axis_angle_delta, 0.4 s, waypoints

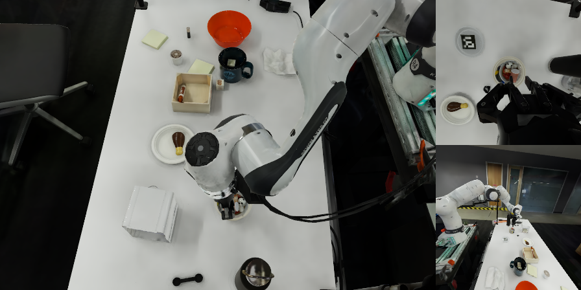R 607 326 123, -19 3 -98, 0 100 3, 38. Camera 659 591 1012, -3 -45 -89, -100 6 0

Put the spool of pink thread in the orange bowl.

position: 1.0 -0.3 -1.0; rotation: -0.52 -0.30 -0.80 2.4; gripper: 3.8
